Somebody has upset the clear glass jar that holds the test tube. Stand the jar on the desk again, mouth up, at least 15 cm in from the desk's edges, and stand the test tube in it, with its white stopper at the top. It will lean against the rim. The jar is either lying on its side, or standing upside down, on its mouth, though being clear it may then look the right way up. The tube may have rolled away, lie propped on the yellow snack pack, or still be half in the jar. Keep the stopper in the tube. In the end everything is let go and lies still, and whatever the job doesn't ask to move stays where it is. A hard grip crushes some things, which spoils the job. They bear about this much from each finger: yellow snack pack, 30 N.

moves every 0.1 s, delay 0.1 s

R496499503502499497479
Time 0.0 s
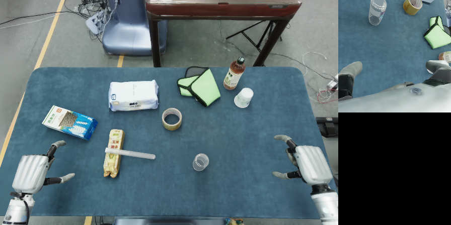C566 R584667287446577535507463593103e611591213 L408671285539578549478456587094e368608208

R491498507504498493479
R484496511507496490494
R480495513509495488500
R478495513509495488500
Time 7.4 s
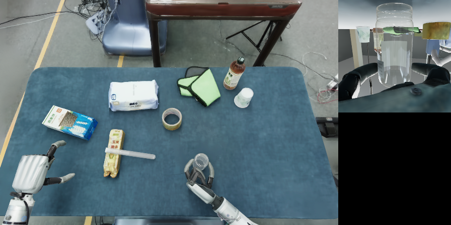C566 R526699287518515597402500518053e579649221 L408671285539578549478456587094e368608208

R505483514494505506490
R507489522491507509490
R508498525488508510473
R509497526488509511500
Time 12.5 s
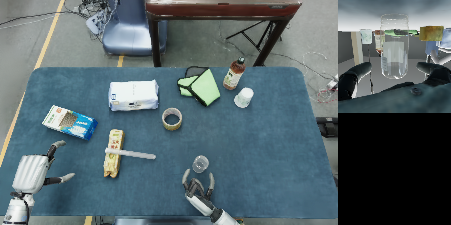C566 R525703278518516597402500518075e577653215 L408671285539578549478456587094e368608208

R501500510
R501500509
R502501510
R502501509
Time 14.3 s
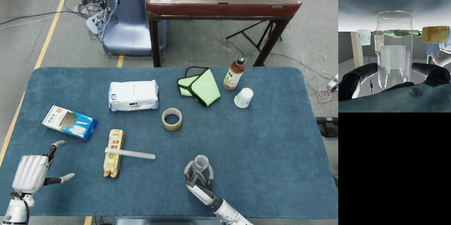C566 R526704286518516597402500519054e575653218 L408671285539578549478456587094e368608208

R500500500500500500460
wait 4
R500497500
R500494500
R500491500
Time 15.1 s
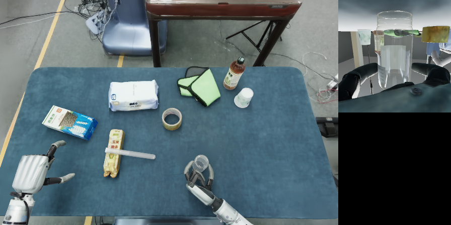C566 R526703285518516597402500519054e576652219 L408671285539578549478456587094e368608208

R500490501
R501494501
R501498501
hold
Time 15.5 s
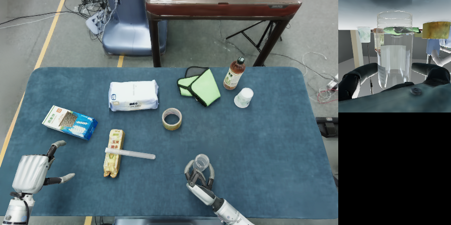C566 R526700286518516597402500519054e580650220 L408671285539578549478456587094e368608208

hold
R500498502497501502490
R499497505493503505490
R499495508490505507490
R499495509487506509490
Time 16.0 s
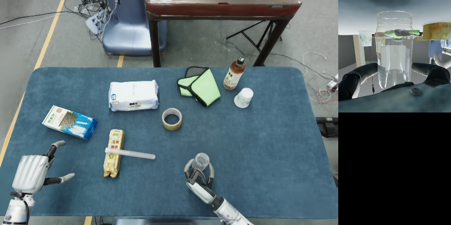C566 R526700287521526594403496523054e582647222 L408671285539578549478456587094e368608208

R499495510486506510490
R498496510486506510490
R498496510486507509490
R498497510485507509490
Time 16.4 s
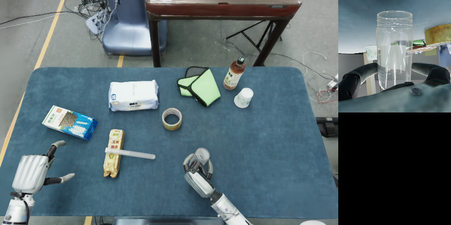C566 R525698291524548584407488534054e587642224 L408671285539578549478456587094e368608208

R498498511485507510490
R498499511486506510490
R498501510486506510490
R498501510486507510490
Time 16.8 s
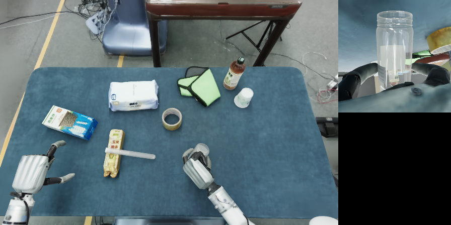C566 R525698296523568569413483546054e590638227 L408671285539578549478456587094e368608208

R498502510486507510490
R498503511486506510490
R498504511486506509490
R498504511486506509490
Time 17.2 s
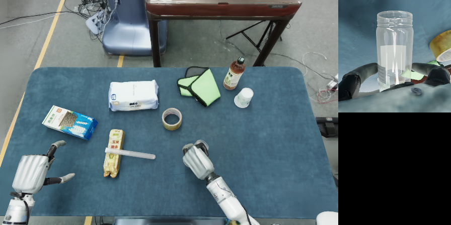C566 R525700300519584551421482558054e592635230 L408671285539578549478456587094e368608208

R497506510486507510490
R498507511486507509490
R498508511486506510490
R498507511486506510490
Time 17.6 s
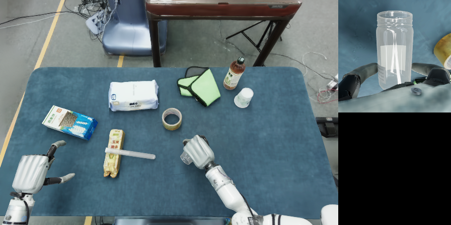C566 R523703304508595531430484569054e591632234 L408671285539578549478456587094e368608208

R499510511486506509490
R499511512486507509490
R500511511487506508490
R499509510489505507490
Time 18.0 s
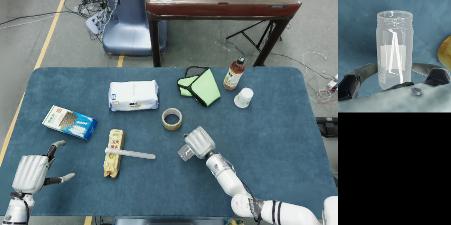C566 R523708308497599510439490578054e590629238 L408671285539578549478456587094e368608208

R500508508492504505490
R500507506494503504490
R500507505494502504490
R499506504494502504490
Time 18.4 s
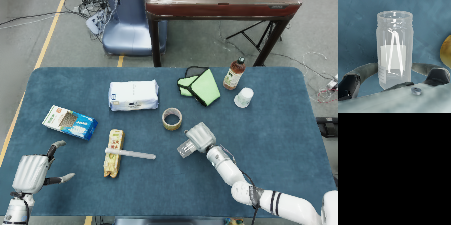C566 R523711311489599500443494582054e589627241 L408671285539578549478456587094e368608208

R500506505495503503490
R501506505495503503490
R500504503496502502490
hold
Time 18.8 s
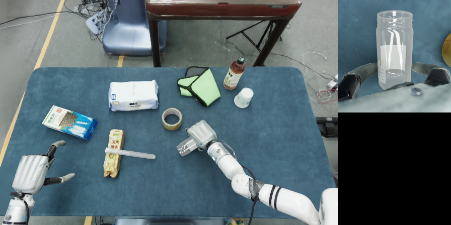C566 R523713312485599493446498584054e588627243 L408671285539578549478456587094e368608208

hold
hold
hold
R501503500500499501490
R501506500
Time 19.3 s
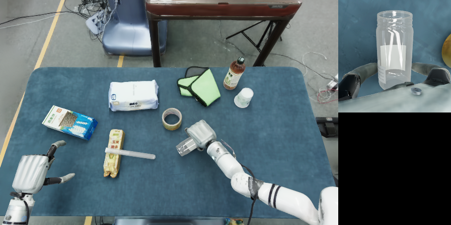C566 R523713312485599493446497584054e588627243 L408671285539578549478456587094e368608208

R501507500
R499506500
R499505500
R499505499
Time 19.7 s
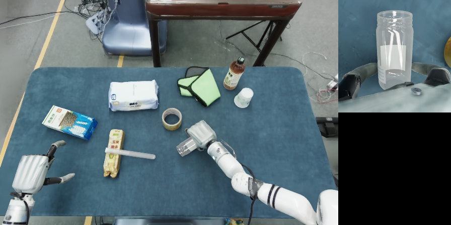C566 R523716313485599493445497584054e587629241 L408671285539578549478456587094e368608208

R499505499
R500500500
R500500500500500500490
hold
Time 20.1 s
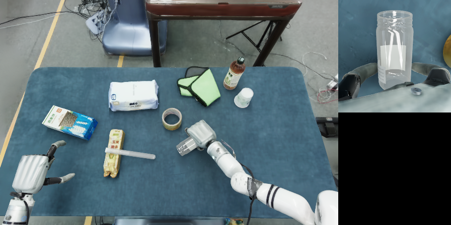C566 R523716313484599494446497584054e587630241 L408671285539578549478456587094e368608208

hold
hold
R500501499500500500538
R500501499500500500538
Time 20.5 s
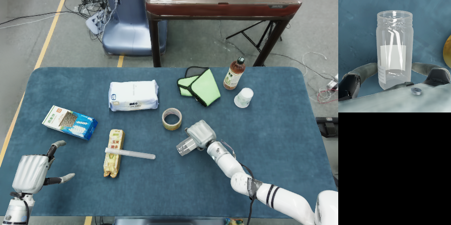C566 R523716313485599494445497584055e587630241 L408671285539578549478456587094e368608208

R500501499500500500525
R500500500500500500506
hold
hold
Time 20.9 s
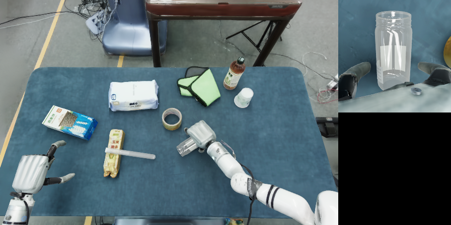C566 R523716313484599494445497584079e586629242 L408671285539578549478456587094e368608208

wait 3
R498498499501500497500
R495497497502500494500
R490495494503499491500
R489495493504499488500
R488495493504500487500
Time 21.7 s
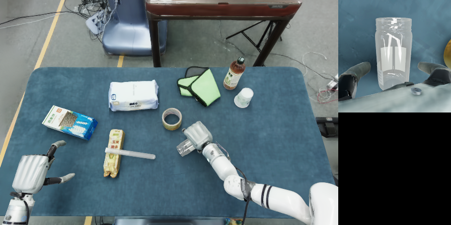C566 R521714312499600499445500583079e582627247 L408671285539578549478456587094e368608208

R488497492504500487500
R487500491504500487500
R487502491504500487500
R487504491503500488500
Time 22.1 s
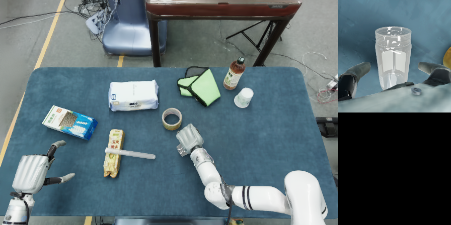C566 R516714309519598505445506584080e571628253 L408671285539578549478456587094e368608208

R490504493503500490500
R493504495503500492500
R495504496502499493500
R495504496502499493500
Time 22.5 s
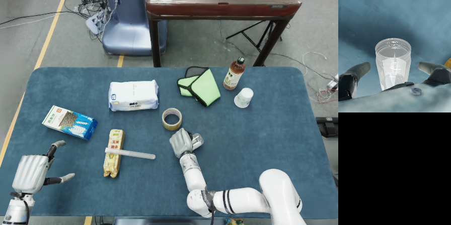C566 R513715307531595508446510584080e560631255 L408671285539578549478456587094e368608208

R495504497502500493500
R494505496502500493500
R496503498502500496500
R498501499
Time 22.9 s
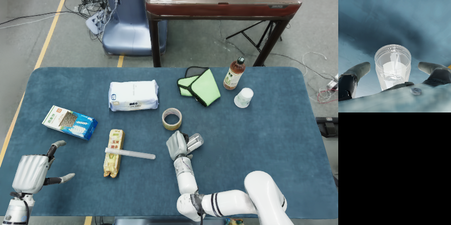C566 R511717306539591511447513584080e554633254 L408671285539578549478456587094e368608208

Re496496503
Re496496503
hold
hold
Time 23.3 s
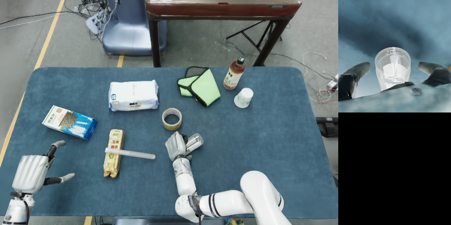C566 R511717306540591511447513584080e553633255 L408671285539578549478456587094e368608208

hold
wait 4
R502500501
R505499502
R505499502500499499500
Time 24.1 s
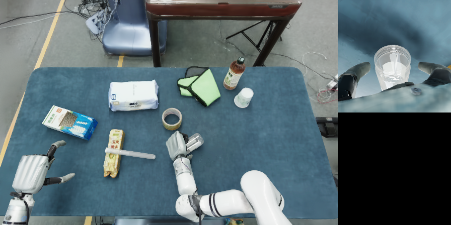C566 R512716307540591512447512584080e553633255 L408671285539578549478456587094e368608208

hold
hold
R499501498
R499501499
R499501499499500500460
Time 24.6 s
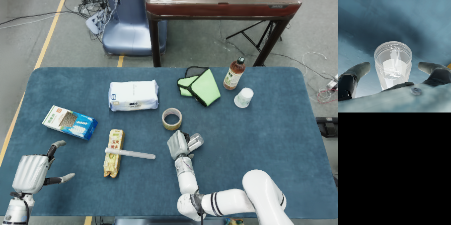C566 R513717307540591512447513584080e554632255 L408671285539578549478456587094e368608208

R500501499499500500460
R500500500500500500460
R500500500500500500460
R500500500500500500460
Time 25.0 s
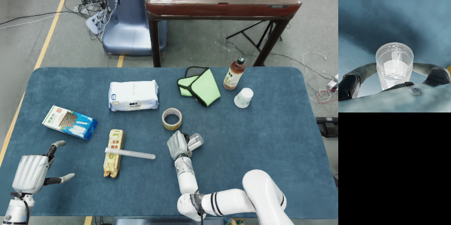C566 R513717307540591511447513583054e554632255 L408671285539578549478456587094e368608208

R500500500500500500460
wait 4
R500493500
R500485500500500501490
R501480503499501505490
